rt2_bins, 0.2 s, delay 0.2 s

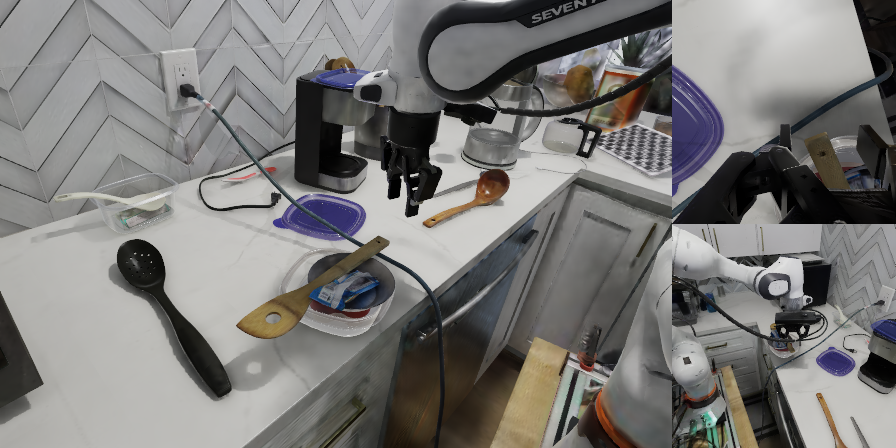R 406 -61 145, 0 -9 -100, -87 49 -4, 52. Camera 152 509 476, 47 -70 -53, -80 -59 6

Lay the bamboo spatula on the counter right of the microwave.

0 130 137 126 130 129 143 102
